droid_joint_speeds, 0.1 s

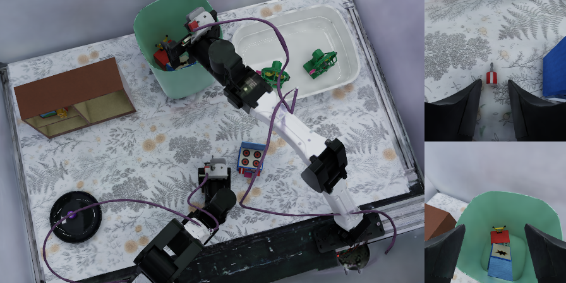R joints 30 129 129 -6 4 4, 586 25 333, 90 43 -10, 43 -90 -5, 91. L joints -59 111 33 49 -39 -19, 293 16 20, 90 -25 -36, -27 -96 0, 38. Camera 57 88 1387, 22 -6 -97, -27 -96 0

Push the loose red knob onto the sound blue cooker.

[0.00, 0.00, 0.00, 0.00, 0.00, 0.00, 0.00, 0.00, 0.00, 0.01, -0.01, 0.00, 0.00, 0.60]
